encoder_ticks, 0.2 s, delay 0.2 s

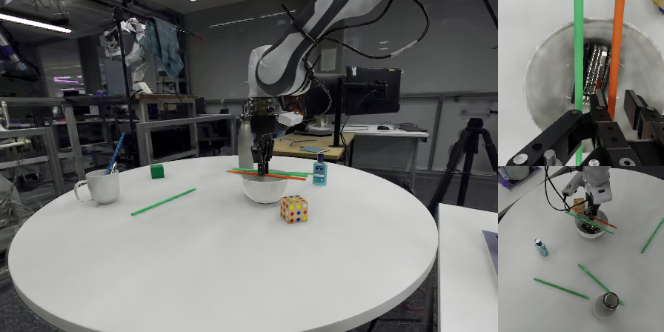R joints -12 23 11 -116 -5 139 -10, 603 -10 99, 0 0 -100, -20 98 0, 24. Camera 199 598 299, 58 -77 -24, -80 -60 -2
1911,2315,2178,727,1993,3631,1938,24

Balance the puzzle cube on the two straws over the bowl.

1939,2181,2171,600,2033,3630,2198,24
